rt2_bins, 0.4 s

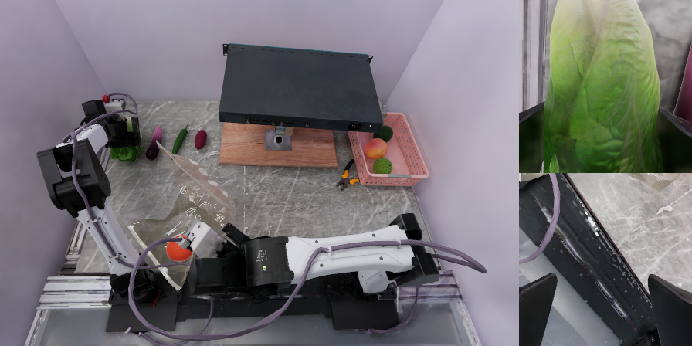R 22 59 192, 38 39 -83, 82 -56 12, 87. L 502 465 46, 66 7 -75, 8 -100 -2, 88. Camera -122 8 855, 52 -3 -86, -2 -100 2

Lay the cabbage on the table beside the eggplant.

0 165 190 79 140 136 135 0 127 128 166 128 129 127 0
